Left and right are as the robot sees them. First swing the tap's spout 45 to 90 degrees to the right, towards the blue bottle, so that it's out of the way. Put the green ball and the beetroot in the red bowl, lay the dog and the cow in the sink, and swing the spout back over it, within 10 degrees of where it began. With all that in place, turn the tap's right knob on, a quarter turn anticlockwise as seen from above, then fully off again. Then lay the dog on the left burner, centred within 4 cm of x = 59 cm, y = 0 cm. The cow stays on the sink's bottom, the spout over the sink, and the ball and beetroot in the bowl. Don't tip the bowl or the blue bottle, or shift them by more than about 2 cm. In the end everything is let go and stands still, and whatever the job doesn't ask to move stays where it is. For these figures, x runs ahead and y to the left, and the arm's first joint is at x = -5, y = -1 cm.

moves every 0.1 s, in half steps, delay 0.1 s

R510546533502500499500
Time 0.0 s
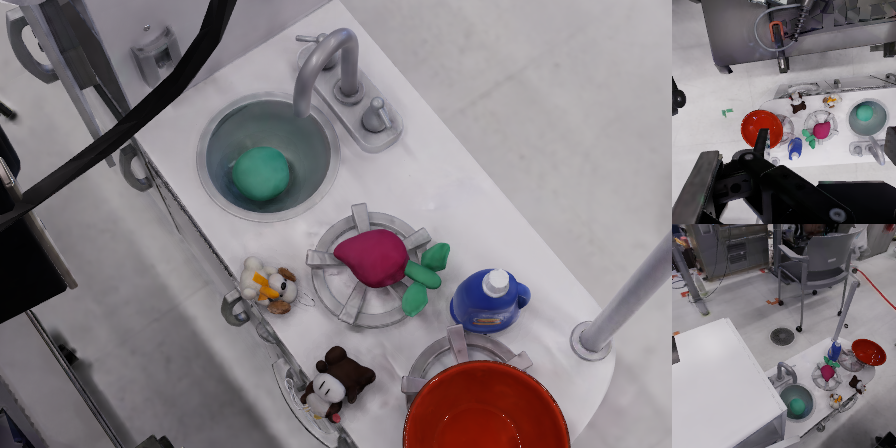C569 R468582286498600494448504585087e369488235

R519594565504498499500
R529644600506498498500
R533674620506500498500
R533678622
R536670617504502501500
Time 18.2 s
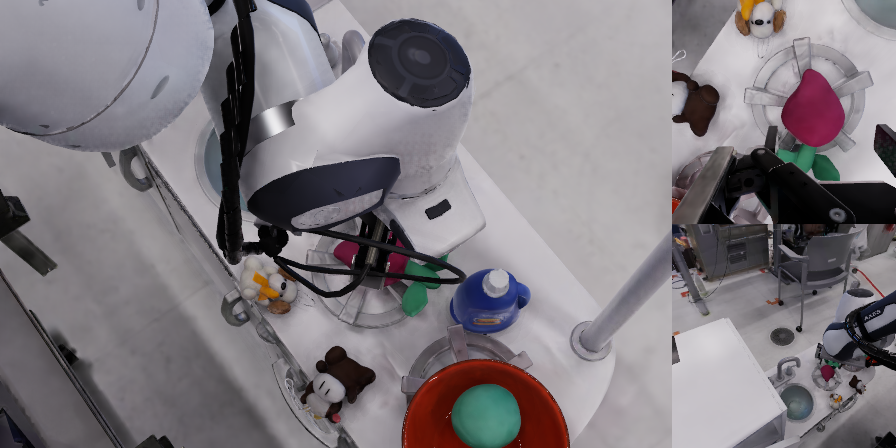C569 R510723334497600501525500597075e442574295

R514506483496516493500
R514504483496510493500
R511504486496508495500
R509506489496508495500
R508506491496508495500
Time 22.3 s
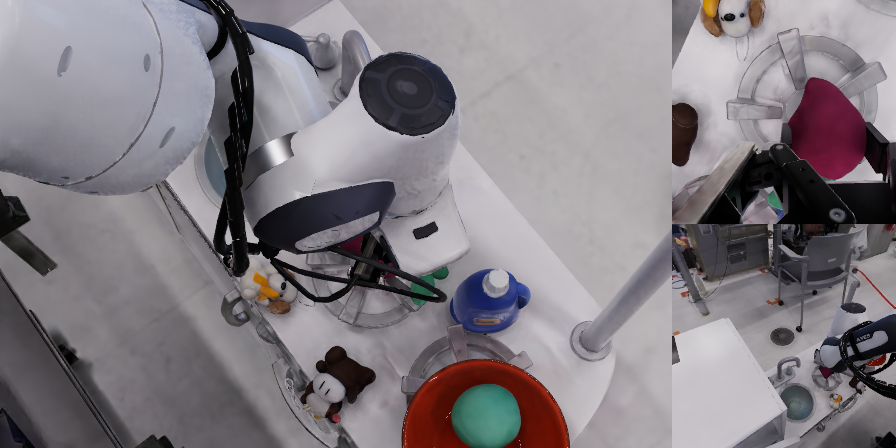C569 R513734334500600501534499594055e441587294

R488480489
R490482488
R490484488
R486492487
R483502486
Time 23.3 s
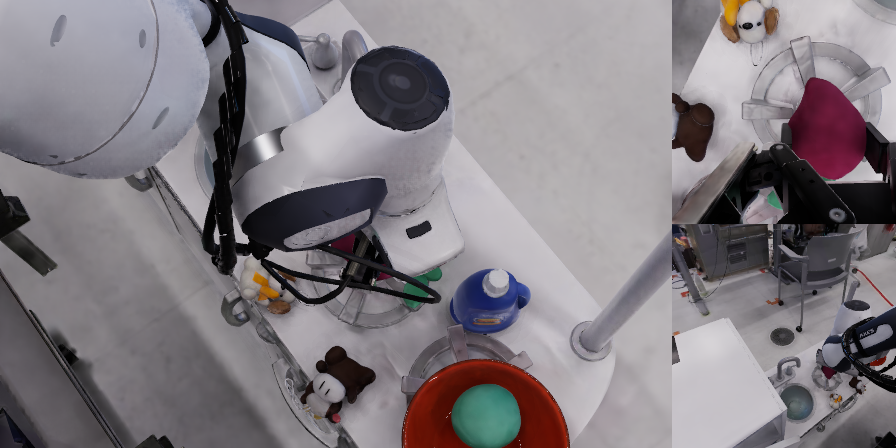C569 R511731332499600500533500594055e441581295

R507502502
R507502502
R505502503
R507502502
R505502503
R504502501
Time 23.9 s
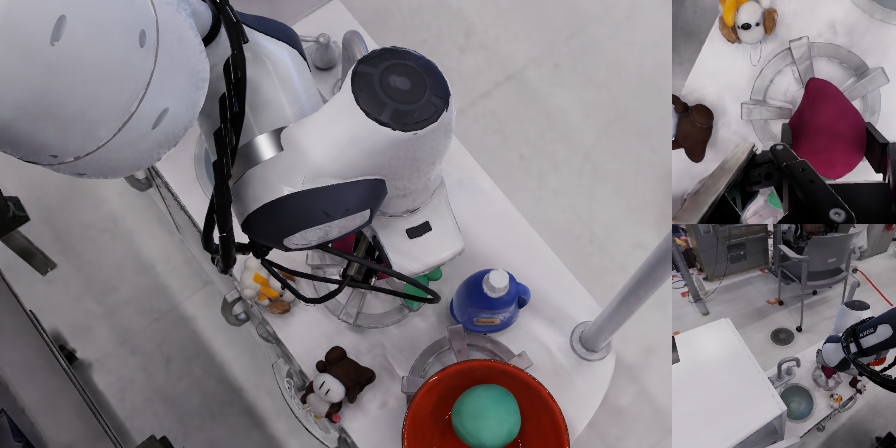C569 R511731333499600500534500594055e441581295

R504504501
R502504499
R502504499
R499506498
R499506498
R498504501
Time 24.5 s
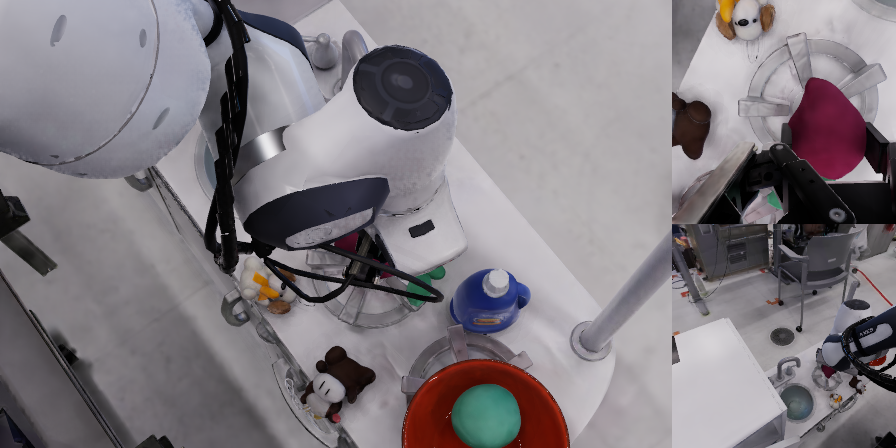C569 R511731333500600500534500594055e441582295

hold
hold
hold
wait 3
R500438492498496499490
R500376485496492495490
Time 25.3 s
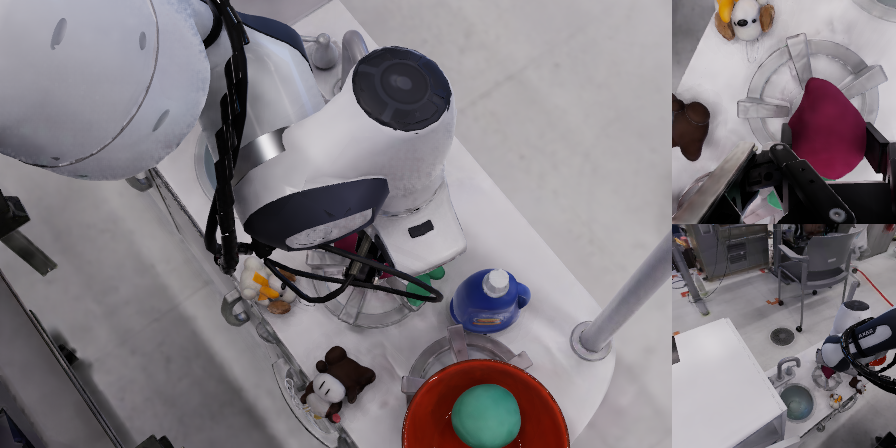C569 R512731333500600500533500594055e441578295

R501332454495484491490
R496306422495480489490
R490358359491474490490
R486420310488470489490
R499478284487464485490
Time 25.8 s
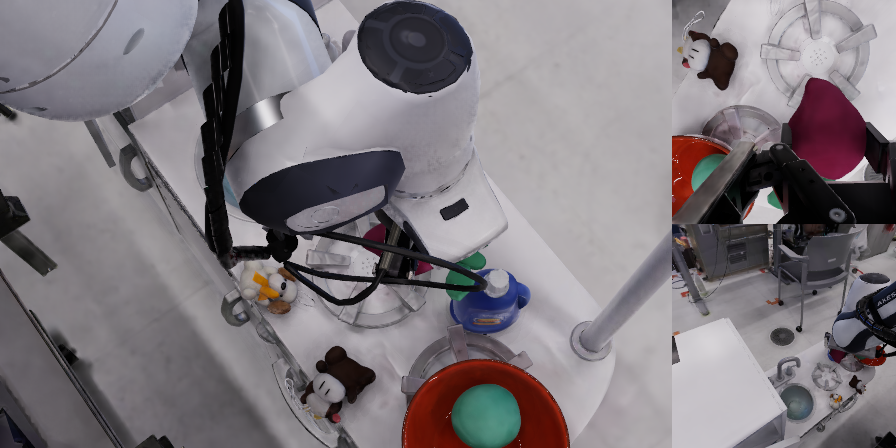C569 R519709324508600498524500597055e442562295

R519516278487460483490
R545524304487458483490
R566522335489458482490
R569536393491462482490
R566554433491464484490
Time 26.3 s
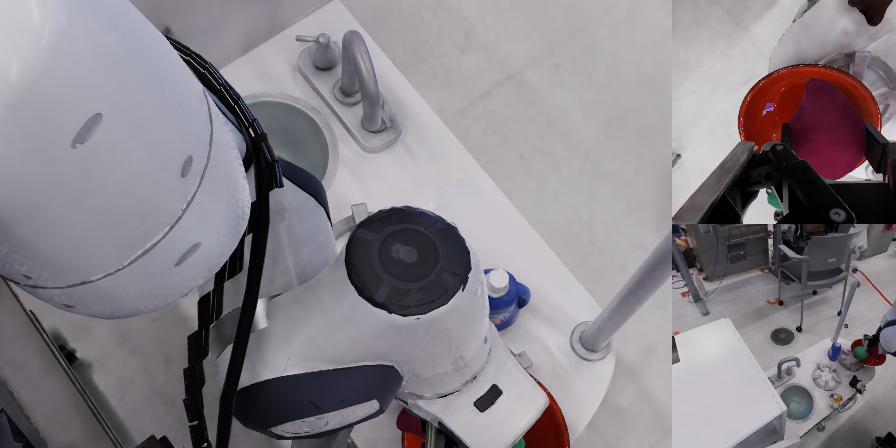C569 R528712282519598490500510600055e450560282

R550584477497476488490
R538606503500486492490
R525586516503494495490
R518556518505498496490
R515526514
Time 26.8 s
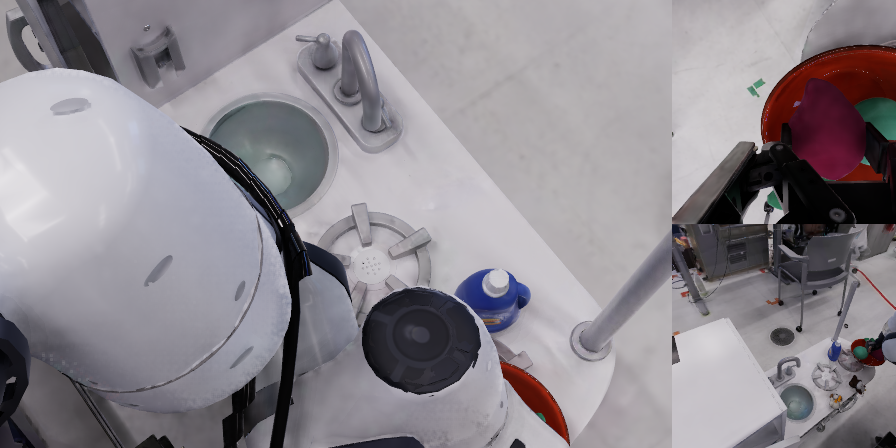C569 R533726278523597489492513599055e453572278

R514504513
R510496512506502498514
R505496511504502499510
R501498510504502499510
R499500511
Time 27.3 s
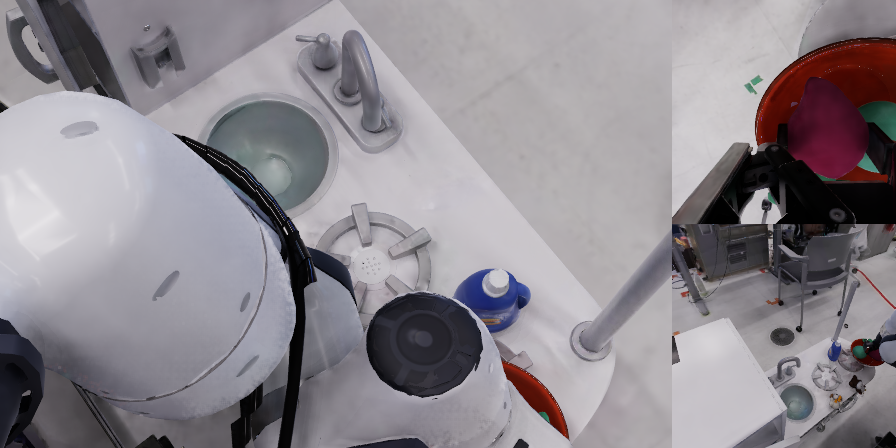C569 R535726278524597490492512599065e453576277

R496500509
R498500507
R497500505
hold
hold
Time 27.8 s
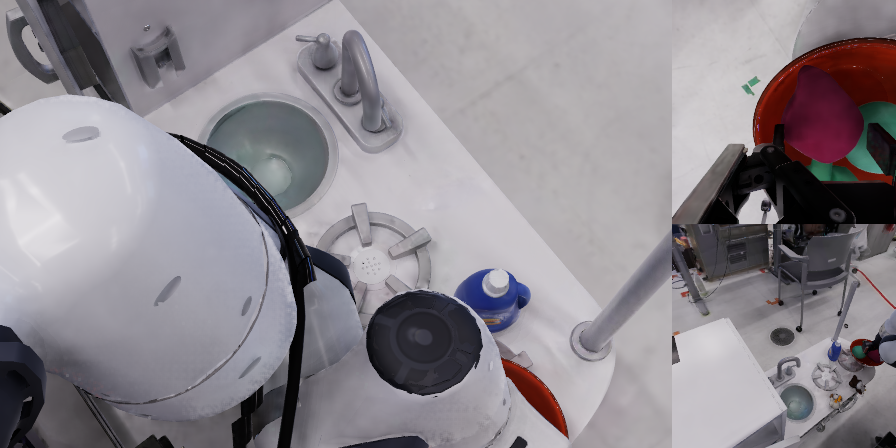C569 R535727279524597491493511599065e453576277

hold
hold
hold
hold
hold
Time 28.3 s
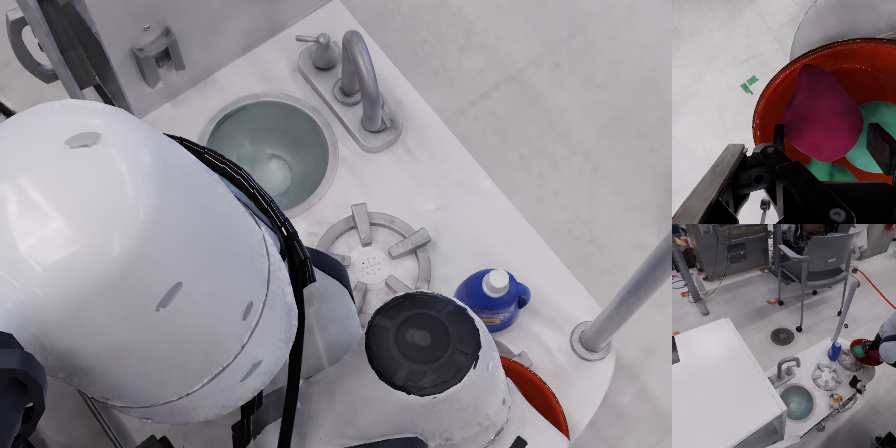C569 R535726280524597491493511599065e453575277

hold
R484460503499496502500
R473422506497492505500
R439414518491474513500
R406418527485460521500
R366456547478436531500
R336494558472418539500
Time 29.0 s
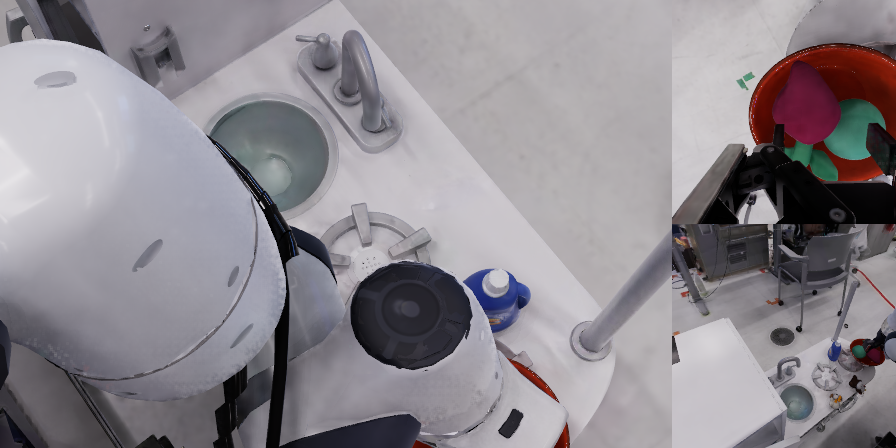C569 R528717285521597491477514596065e452565280

R335518577470406546500
R349526590468400549500
R392524588473410543500
R434522582478422538500
R478526552484448525500
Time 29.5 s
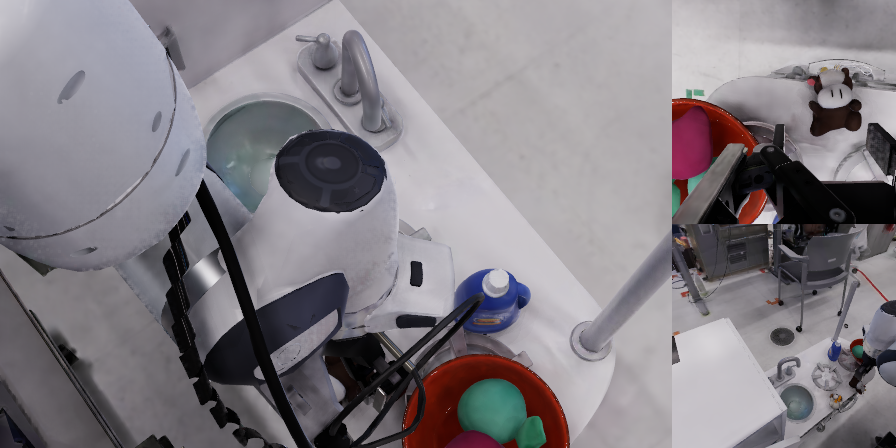C569 R500722303502598482426513566065e447561288

R507538525490470515500
R521542494495490506500
R522544477498502501500
R518534476
R516524483
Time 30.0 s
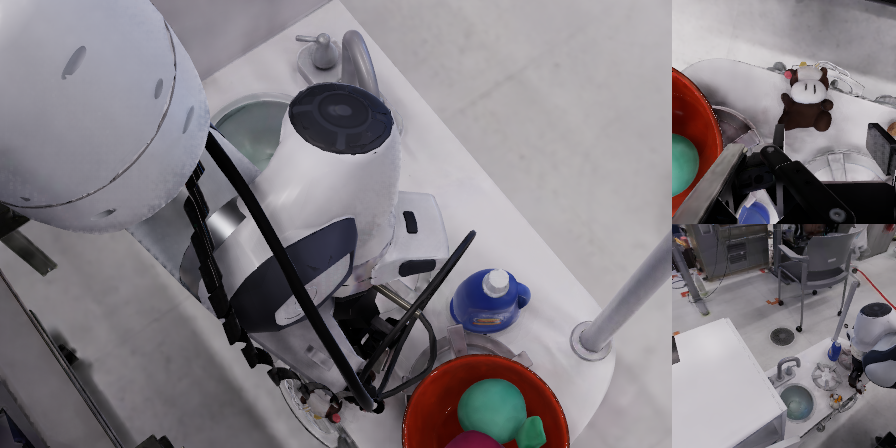C569 R500726305498598479420511559065e447564289

R515516494
R513512500
R511512501
R508512500
R508512498
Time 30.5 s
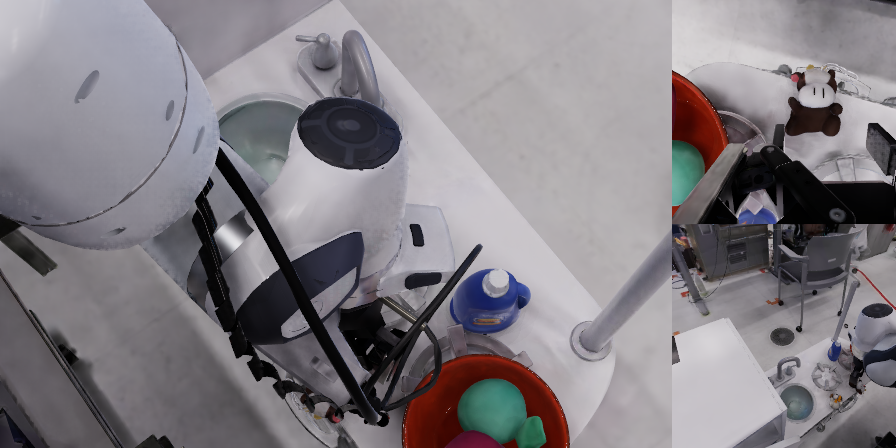C569 R502726304499598480420511559065e447566288

R505508496
R503504497
hold
hold
hold
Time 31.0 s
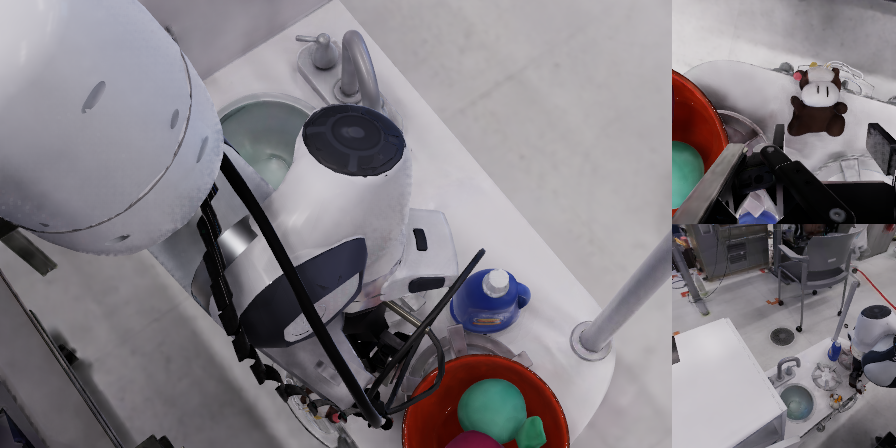C569 R502728304499598480420511559065e447568288

hold
R498496499
hold
R498498499
hold
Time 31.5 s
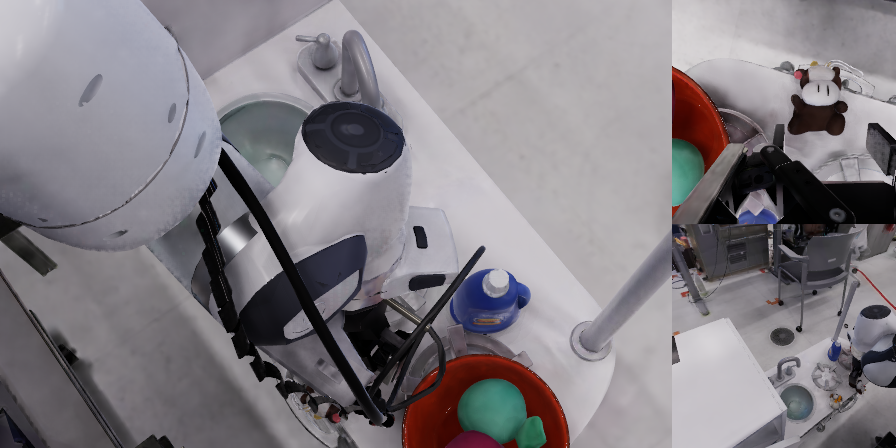C569 R502728304499598479420512559065e447569289

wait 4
R498536492
R498572486
R499596482
R501608481
R505584490
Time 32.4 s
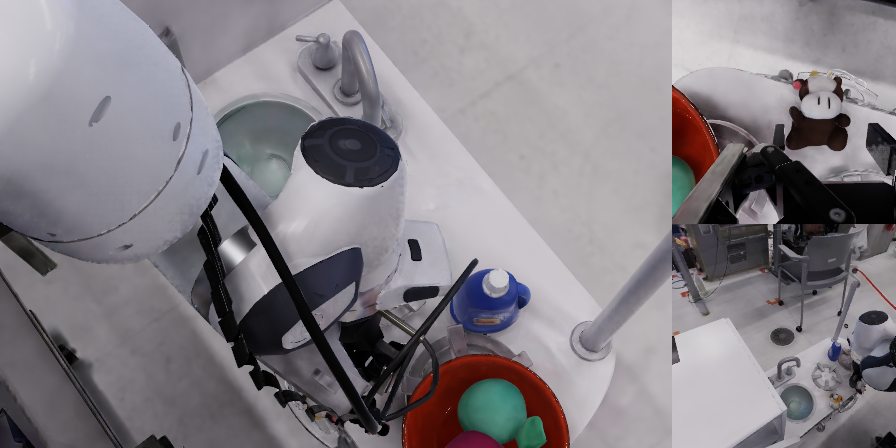C569 R500736302498597478420512558065e447574288

R512554497
R516528504
R514512506
R512508505
R507508502
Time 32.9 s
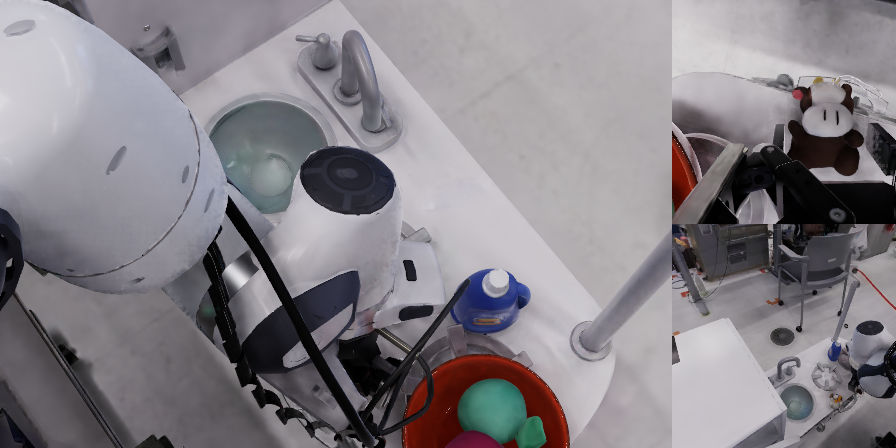C569 R501741301498597478420512558065e447581287

R504510501504500499460
R501510502504500499460
R499508504504500499460
R500504506502500499460
R500502506502500499460
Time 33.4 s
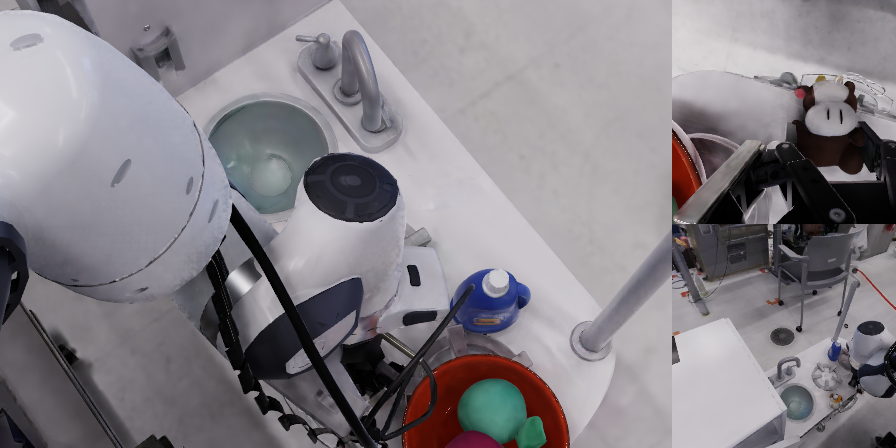C569 R502742301499598478420512559047e447582287

R499500504502498499460
R497500503500498500460
R498500501500500500460
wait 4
R499472502
R497444505
R497446505
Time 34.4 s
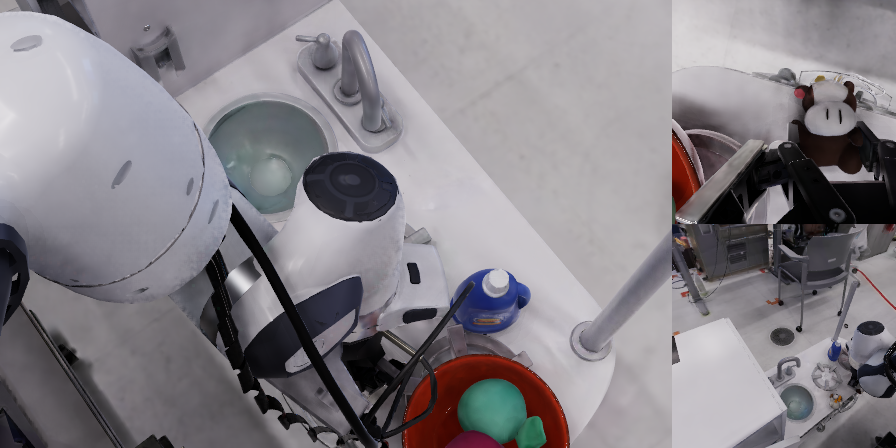C569 R502742302499598480420512559045e447581287

R496450499
R492460494
R489470491
R489474491
R491476492
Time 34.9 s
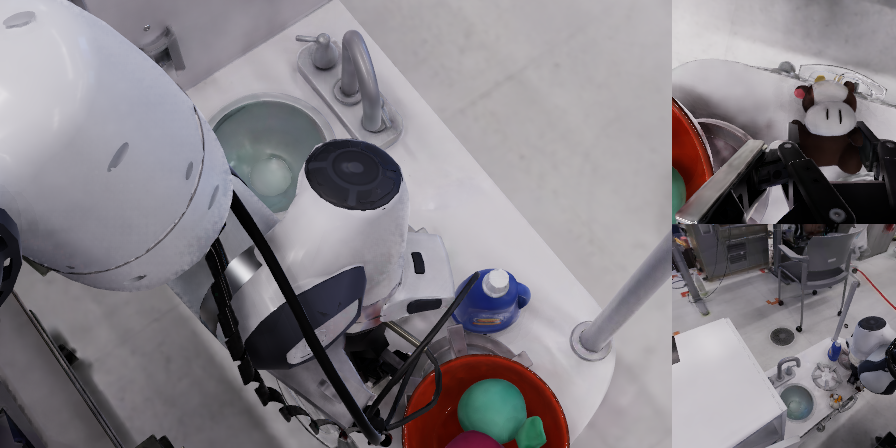C569 R503738303499598480420511559045e447578287

R494478493
R494482495
R497490497
R499496496
hold
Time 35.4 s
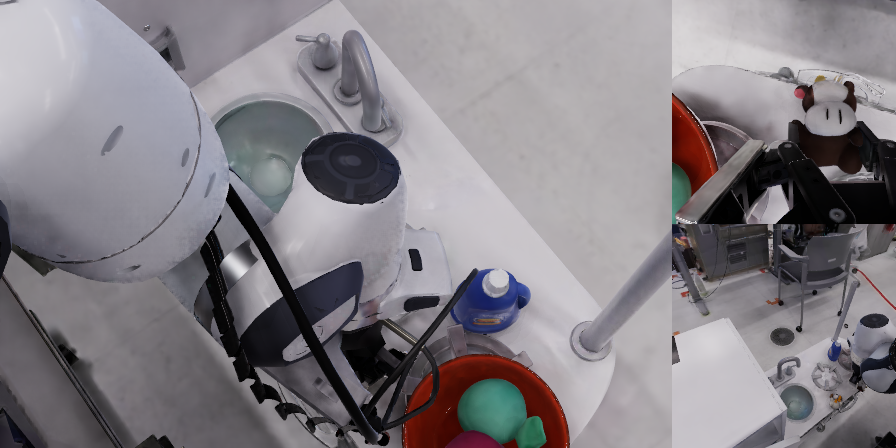C569 R502735302499598480420511559045e448575287

R503504497
R503504497
R506504498
R504504499
R502504501
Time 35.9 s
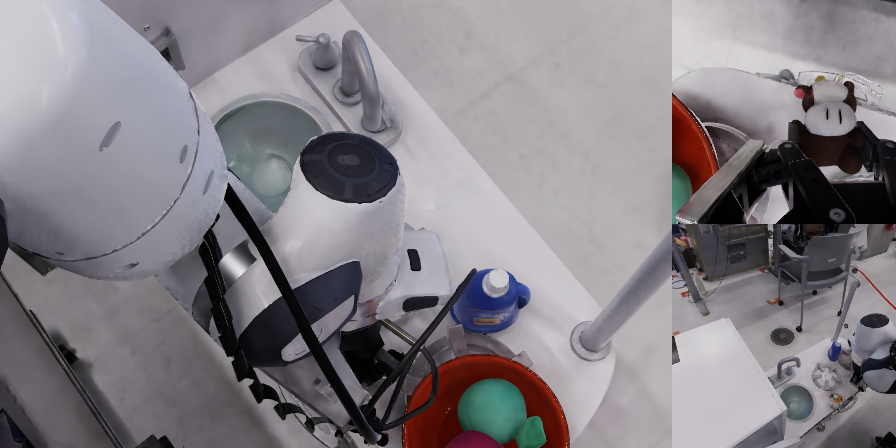C569 R502735302499598479420511558045e447574288

R502506501
R502506501
R502506501
R502506501
R502506501
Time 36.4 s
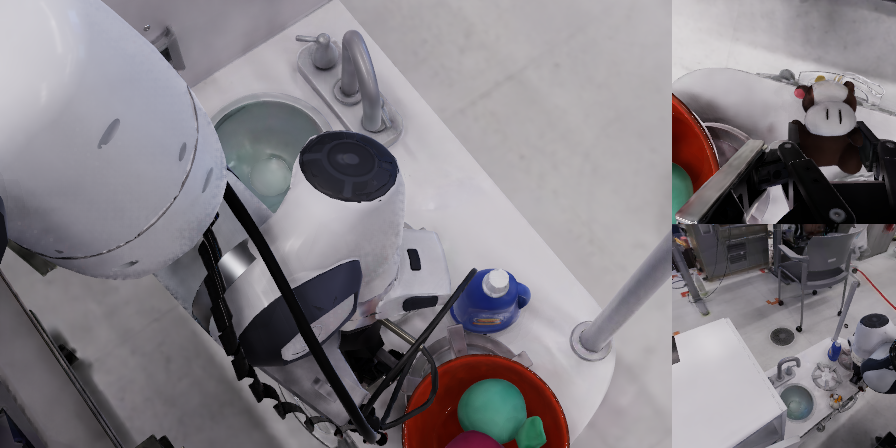C569 R501735302499598479420512559045e447574288

R502504501
R504504501
R504502501
hold
hold
hold
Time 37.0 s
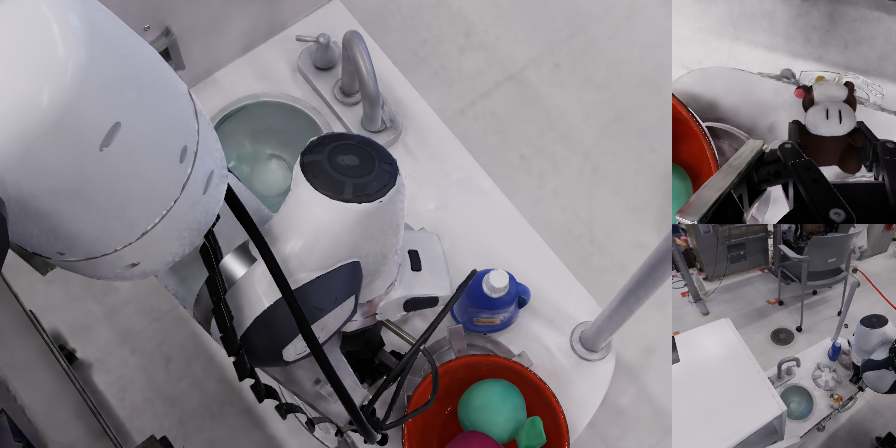C569 R502736302499598479420512559045e447574288

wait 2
R497444511504506499490
R495388524508512498490
R481356562515526496490
R458338591520536496490
R425396634527546498490
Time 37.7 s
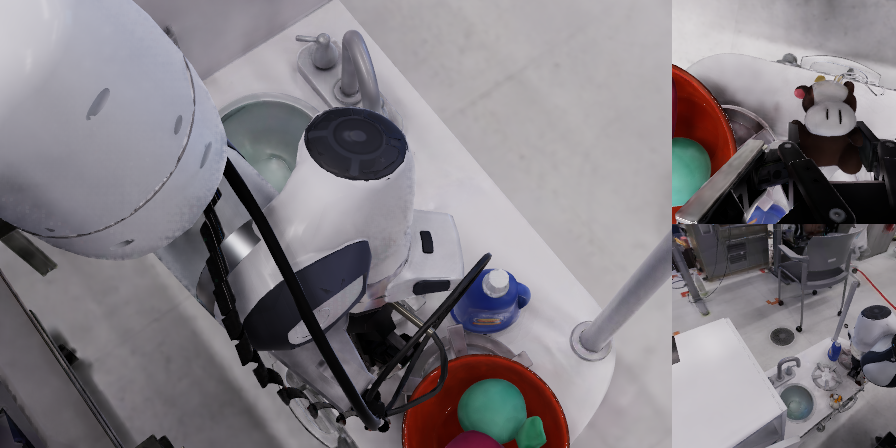C569 R505723309502599484426512566045e446568290

R401460662531552499490
R392524671532554501490
R397566668531554499490
R415576660530554497490
R434576659530554495490
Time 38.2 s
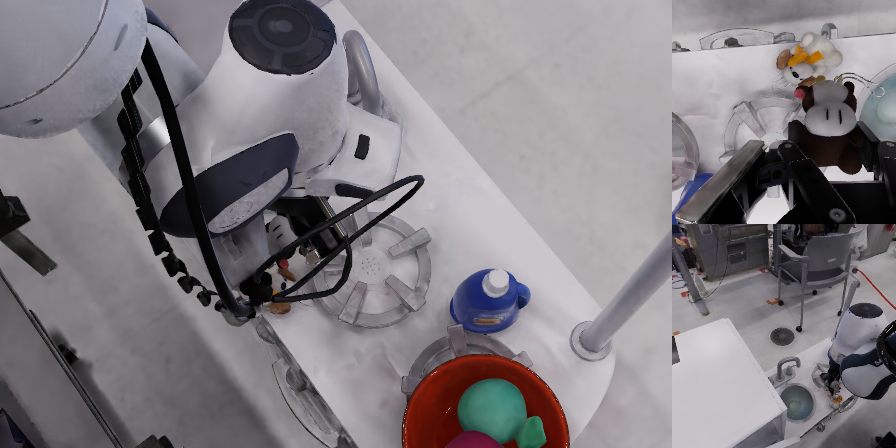C569 R487722340500600501451499587045e440564297

R449578652528550496490
R459580645526546497490
R479600606522536496490
R497622568516526497490
R511626536510514497490
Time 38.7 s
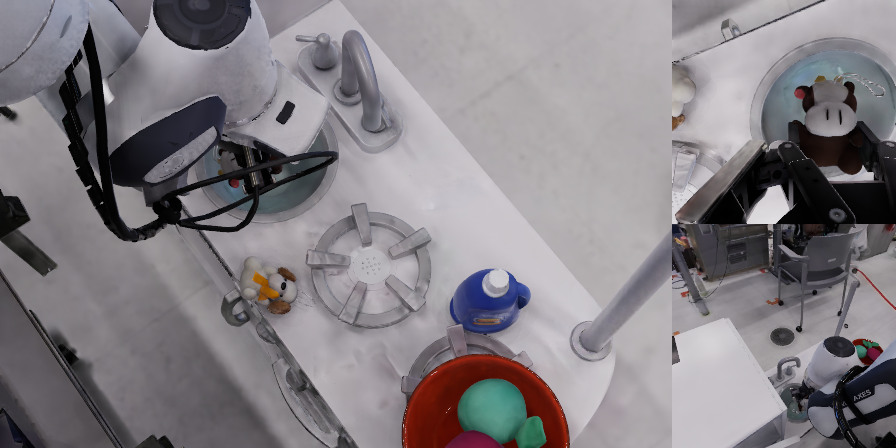C569 R478735362503599513472489595045e433580303

R520620519506506498490
R520582513
R520544511504500499490
R518516511
R514500511
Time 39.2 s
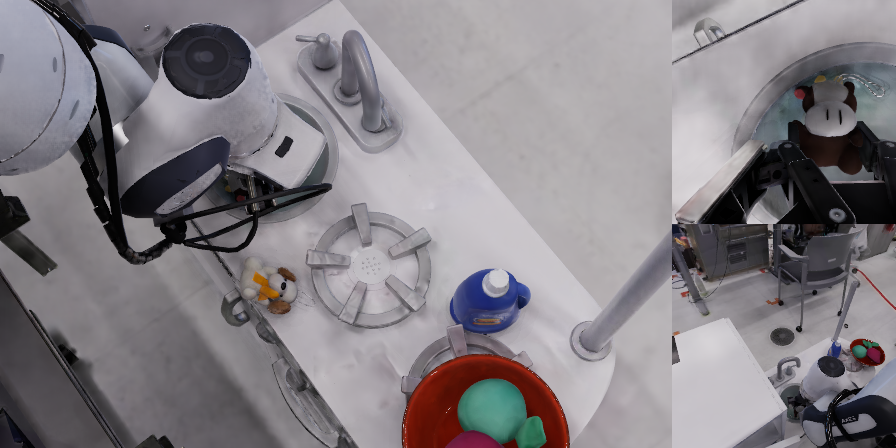C569 R478752364505599515475486596045e428600300

R510496507501498502519
R507496502501498502519
R504498499501498502519
R503500497501498502513
R503500497
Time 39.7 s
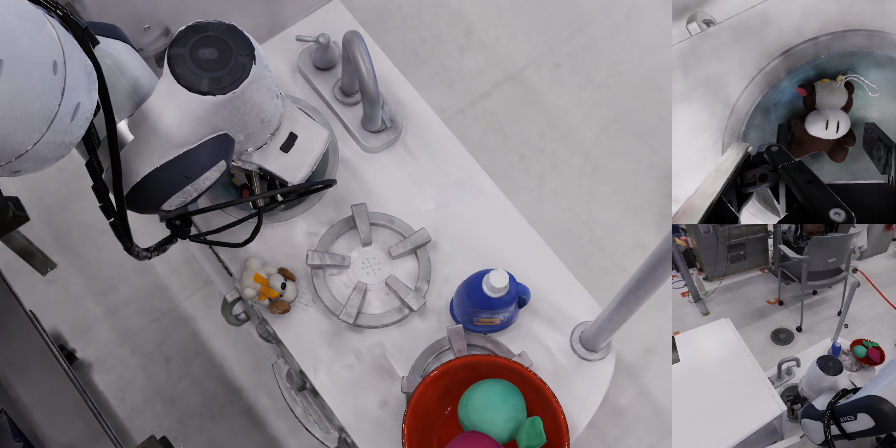C569 R479751365505599516475486596062e428601300

hold
hold
hold
R497500503
R495500504
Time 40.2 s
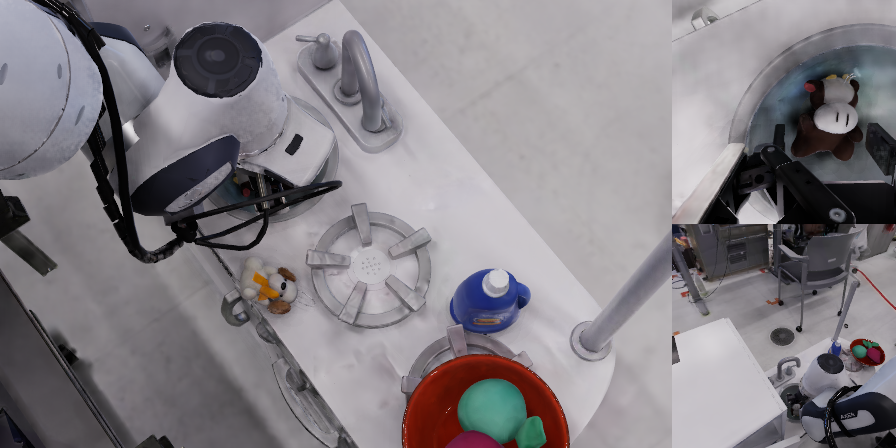C569 R480751364504599515474486596064e428601299

R495500504
R497500503
hold
hold
hold
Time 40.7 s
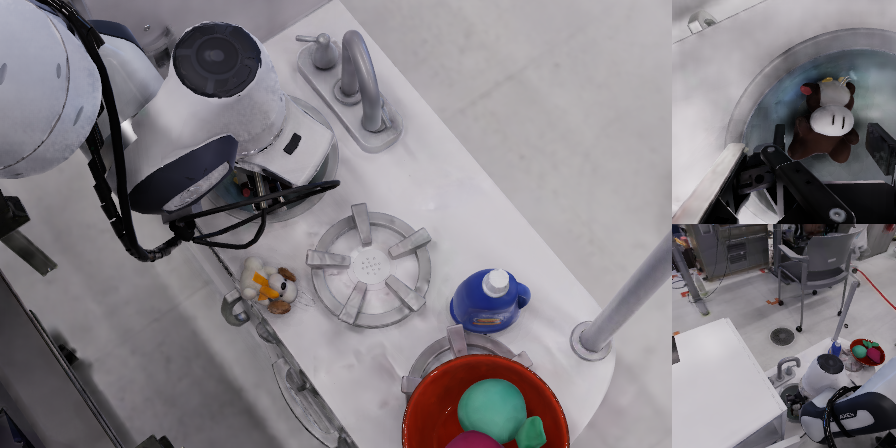C569 R480751364504599516474486596064e429599300

hold
R502448485496510501500
R502394470494518502500
R507358425489534505500
R508334379484548509500
R510356320476562511500
R508386277474570512500
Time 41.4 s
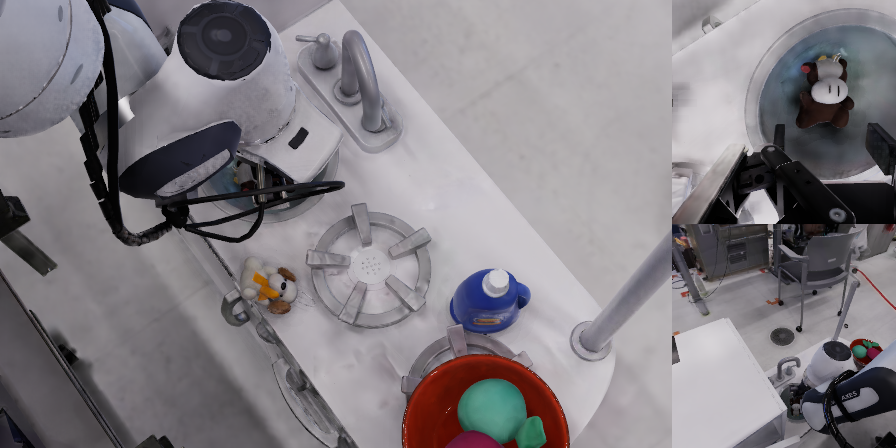C569 R483738359504599514489487598064e433586302

R502414277474566512500
R497432295478562509500
R491456355483546505500
R488474408488532501500
R483492463494514500500
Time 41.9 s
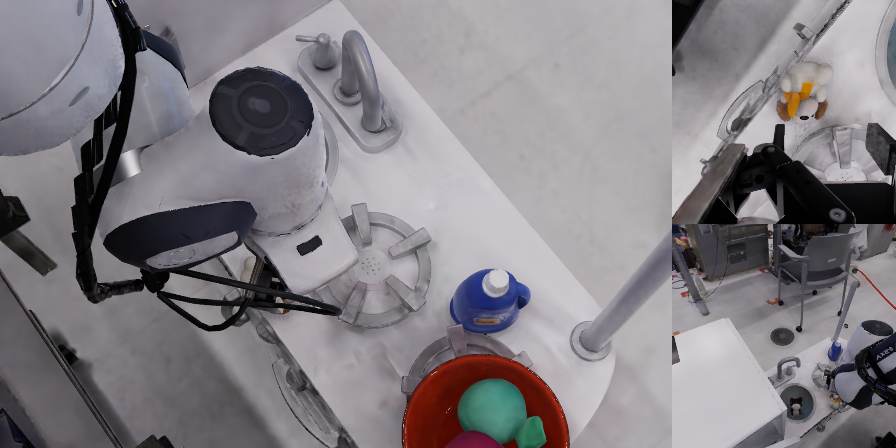C569 R487729327499600501523499597064e439567299

R483504499497504497500
R489502505
R493500504
R499498498498504494500
R505496494498504494500
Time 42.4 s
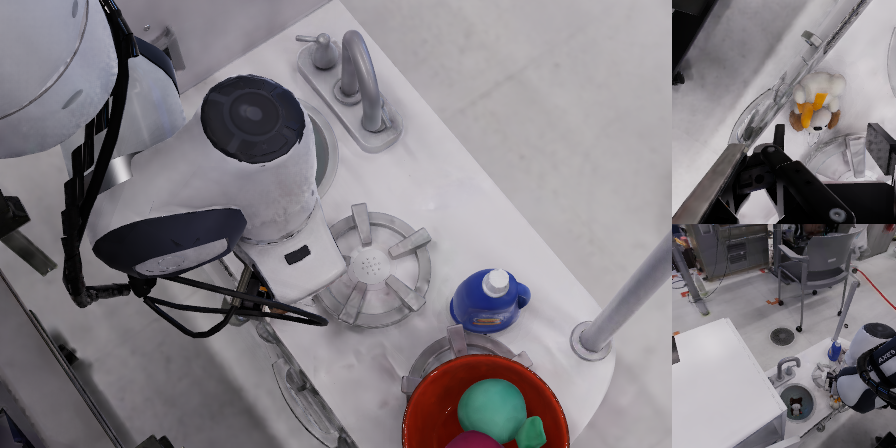C569 R484730326498600500524500597064e439567299

R507496494498504494500
R507496494498504494500
R504496493499504496500
R502496491
R500496492
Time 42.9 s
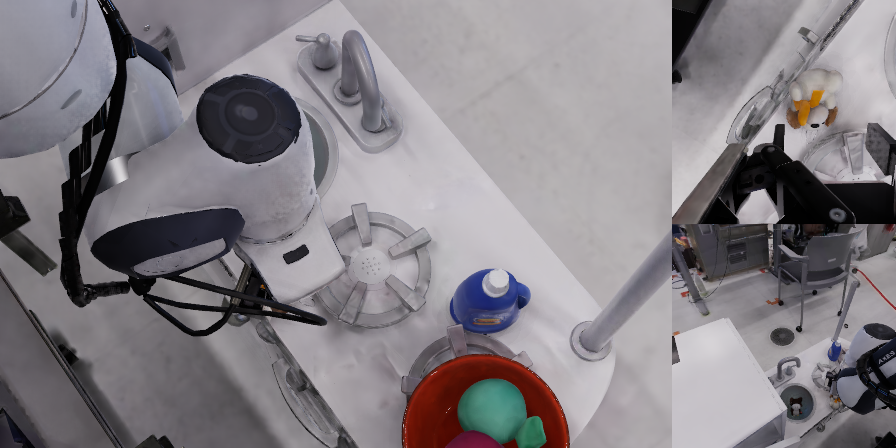C569 R485730327500600501526499597064e439567299

R498496492
R498496494
R499496496
R499496498
R500494500
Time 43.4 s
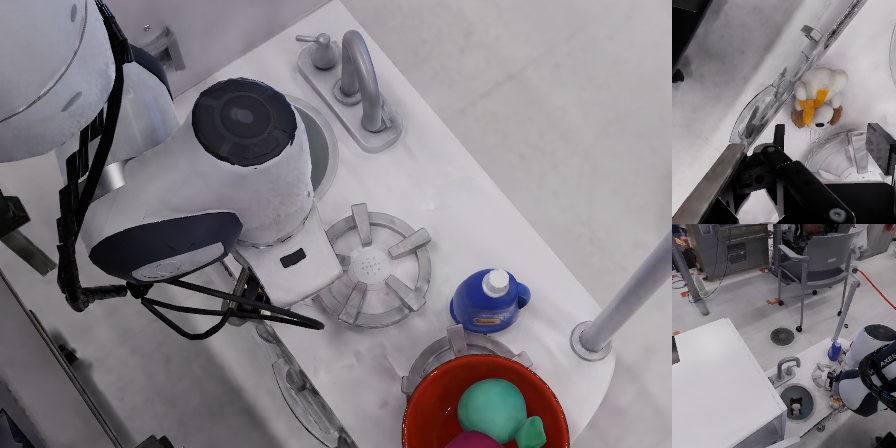C569 R485730325500600500526500597064e439567299

R500494500
R500494500
R498496501
R498496501
hold
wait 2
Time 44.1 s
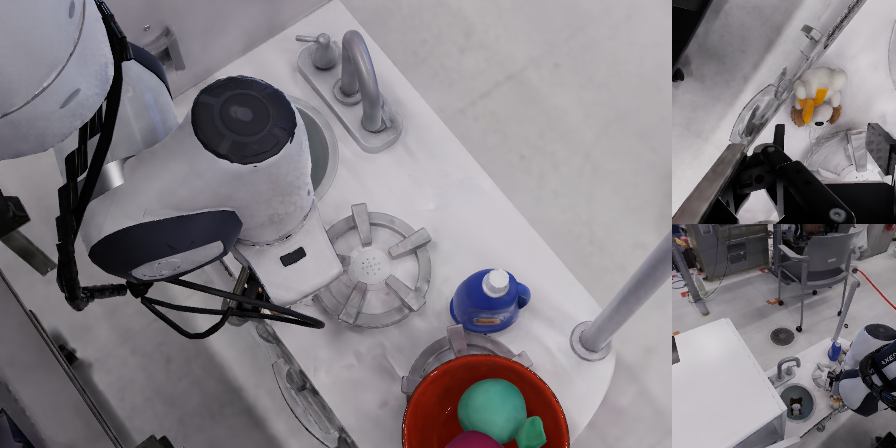C569 R485729326500600500526500597064e439568299

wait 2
R498538501
R498576499
R498598501
R501612504
R507588508
R512560511
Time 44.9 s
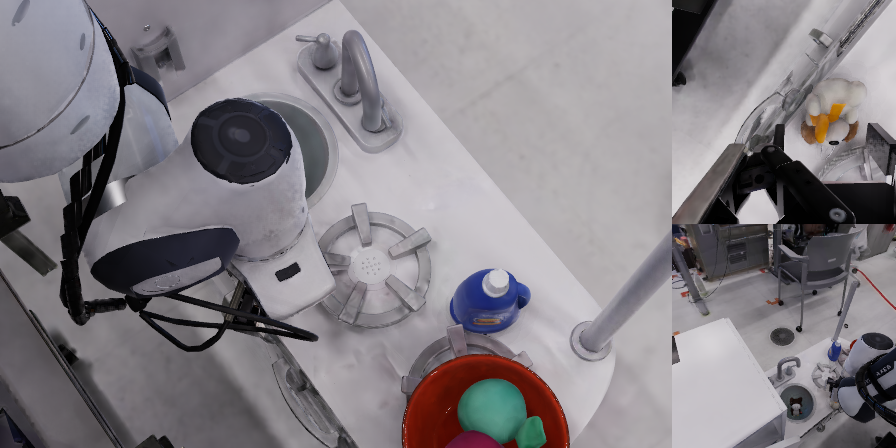C569 R483739324499600499526501597064e439574299

R515536514
R517522514
R514518513
R511518509
R508520506500502500460
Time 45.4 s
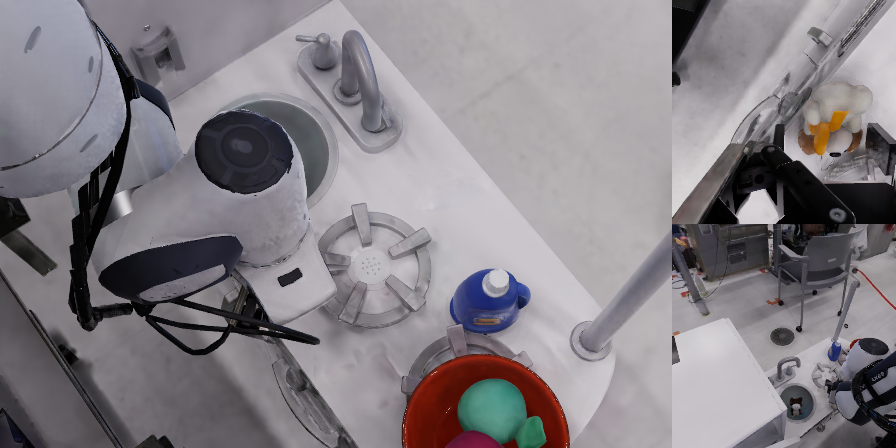C569 R484741325500600499525501597064e438578299

R506518505500502500460
R503516503500500500460
R502510501500500500460
R501504502500500500460
R500500500500500500460
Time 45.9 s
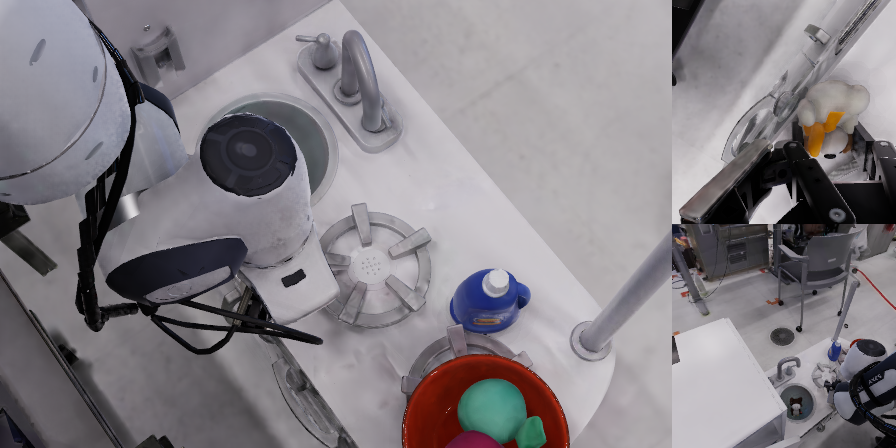C569 R485744325500600500526500597039e438581298

R500500500500500500460
R499500498500500500460
R499500498
R499500498
R499500498
R499500498
R499472498
R499444498
R498446499
R495448497
